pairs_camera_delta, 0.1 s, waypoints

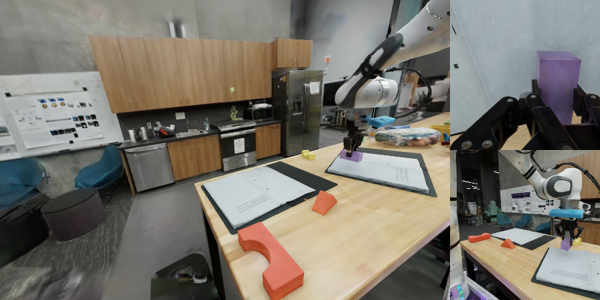R 597 19 727, 8 95 29, -87 21 -45, 31. Camera 369, -10 -95 -30

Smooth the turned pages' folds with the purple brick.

position x=+53 y=+1 z=-27 rotation rx=-0.3 ry=-3.1 rz=-2.1 grip=-31
